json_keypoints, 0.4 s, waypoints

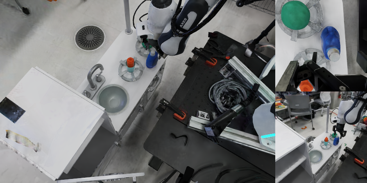R 539 -91 124, 0 2 -100, -100 9 0, 76. Camera 283 408 1081, 20 -29 -94, -82 -57 0
{"arm": {"points": [538.7, -93.7, 244.2, 586.2, -95.9, 124.2, 491.1, -87.0, 124.4]}}

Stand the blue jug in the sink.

{"arm": {"points": [543.9, -92.9, 192.1, 589.4, -97.7, 72.2, 498.8, -87.7, 72.1]}}
